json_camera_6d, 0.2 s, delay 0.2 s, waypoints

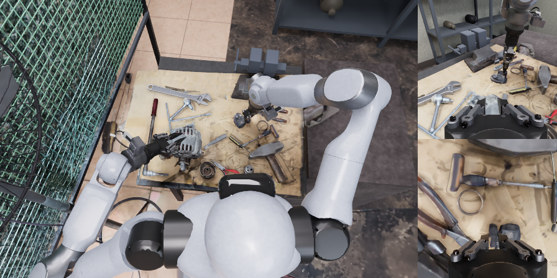R 174 -92 1252, -6 27 96, -83 53 -20, 17. L -100 -10 1068, 67 -34 67, 65 70 -30, 21. Camera 1161, -1 -38 -93
{"right": {"position": [0.174, -0.092, 1.252], "rotation": [0.560, 0.806, -0.189, -0.826, 0.527, -0.201], "gripper": 0.017}, "left": {"position": [-0.100, -0.010, 1.068], "rotation": [0.366, -0.629, -0.685, 0.650, 0.700, -0.296], "gripper": 0.021}}

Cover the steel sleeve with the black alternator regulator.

{"right": {"position": [0.175, -0.093, 1.252], "rotation": [0.559, 0.807, -0.190, -0.827, 0.526, -0.199], "gripper": 0.000}, "left": {"position": [-0.100, -0.011, 1.067], "rotation": [0.367, -0.628, -0.687, 0.649, 0.702, -0.295], "gripper": 0.020}}
